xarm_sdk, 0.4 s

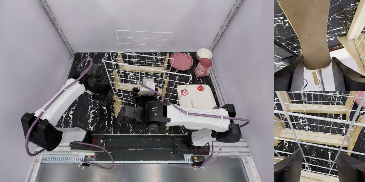R 180 -21 303, 98 1 -19, 1 -100 1, 47. L 215 148 170, 14 -30 -94, 96 -19 21, 41. Camera -142 -5 854, 51 3 -86, 4 -100 -1
right.set_servo_cartesian([180.0, -20.7, 303.4, 176.5, -78.8, 4.0])
right.set_gripper_position(459)
left.set_servo_cartesian([215.0, 147.7, 170.4, 167.6, 15.1, 75.3])
left.set_gripper_position(396)

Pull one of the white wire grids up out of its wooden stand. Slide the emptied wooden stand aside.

right.set_servo_cartesian([179.5, -19.6, 351.6, 173.7, -80.0, 6.4])
right.set_gripper_position(41)
left.set_servo_cartesian([213.5, 148.6, 162.5, 169.1, 14.7, 75.7])
left.set_gripper_position(344)
